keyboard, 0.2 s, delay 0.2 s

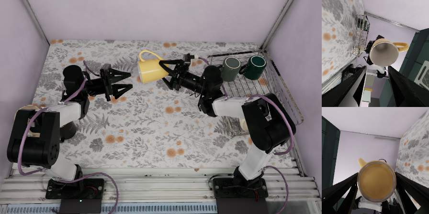R 34 676 559, -91 -10 40, -3 98 17, 70. L -86 693 514, 96 0 27, -7 -96 27, 49. Camera 939, 4 86 51, 100 -4 0

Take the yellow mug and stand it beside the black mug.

R> f1 x41 L> d16 w6 z23
